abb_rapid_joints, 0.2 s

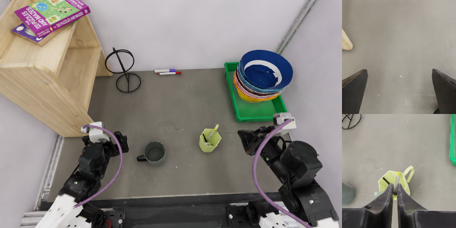R joints 9 33 44 -26 -6 16, 249 -238 271, 93 26 -27, 18 -94 -30, 4. L joints -22 48 25 -1 -18 -18, 293 239 144, 92 -2 -39, 5 -99 16, 86. Camera 12 7 834, 49 -1 -87, -3 -100 -1
T_ROB_R: MoveAbsJ [9.4,33.1,43.9,-25.6,-5.8,15.7], vmax, fine, tool0;
T_ROB_R: g_MoveTo 4.3;
T_ROB_L: MoveAbsJ [-22.0,47.5,24.7,-0.9,-18.4,-17.9], vmax, fine, tool0;
T_ROB_L: g_MoveTo 86.0;

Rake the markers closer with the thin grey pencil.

T_ROB_R: MoveAbsJ [7.7,45.3,58.3,-31.0,-10.3,11.7], vmax, fine, tool0;
T_ROB_R: g_MoveTo 0.0;
